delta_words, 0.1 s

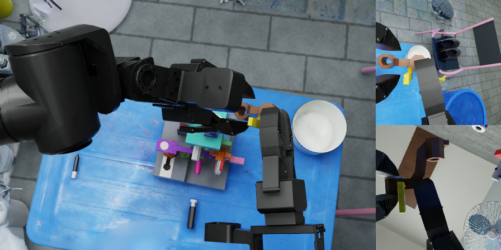R 131 744 169, -6 -5 100, -46 -88 -7, 26. L 84 764 185, 69 72 0, -17 16 -97, 37. Camera 1089, 0 98 21, 100 0 0

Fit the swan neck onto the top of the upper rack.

R right 0 tipaway 0 close 26 L right 9 down 8 cw 1
